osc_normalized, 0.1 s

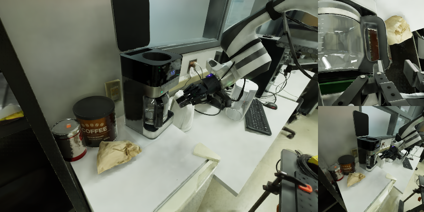R 643 29 335, 54 63 -55, -71 70 11, 36. Camera 419 514 658, 46 -69 -55, -80 -59 7

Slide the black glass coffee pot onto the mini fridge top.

[0.050, 0.054, -0.050, -0.002, -0.004, -0.013, 0.17]
